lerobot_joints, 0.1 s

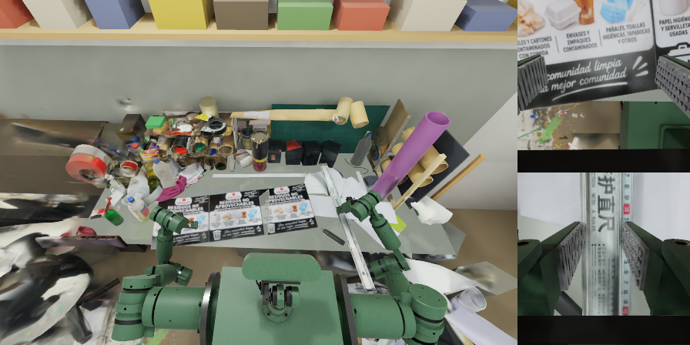R joints 143 -75 55 94 35 -111 -149, 516 -380 97, 32 4 -95, 14 -99 0, 33. L joints -109 -87 108 -139 -6 140 -25, 390 432 111, 28 -2 -96, 2 -100 2, 85. Camera -90 38 1190, 62 3 -79, 4 -100 -1
{"right_j1.pos": 142.6, "right_j2.pos": -74.7, "right_j3.pos": 54.9, "right_j4.pos": 94.1, "right_j5.pos": 35.0, "right_j6.pos": -111.2, "right_j7.pos": -148.7, "right_grip.pos": 39, "left_j1.pos": -109.2, "left_j2.pos": -87.2, "left_j3.pos": 108.1, "left_j4.pos": -138.8, "left_j5.pos": -6.4, "left_j6.pos": 140.2, "left_j7.pos": -24.6, "left_grip.pos": 100}

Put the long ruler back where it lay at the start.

{"right_j1.pos": 142.6, "right_j2.pos": -69.3, "right_j3.pos": 58.7, "right_j4.pos": 91.6, "right_j5.pos": 37.2, "right_j6.pos": -109.2, "right_j7.pos": -154.3, "right_grip.pos": 24, "left_j1.pos": -109.2, "left_j2.pos": -87.2, "left_j3.pos": 108.1, "left_j4.pos": -138.8, "left_j5.pos": -6.4, "left_j6.pos": 140.2, "left_j7.pos": -24.6, "left_grip.pos": 100}
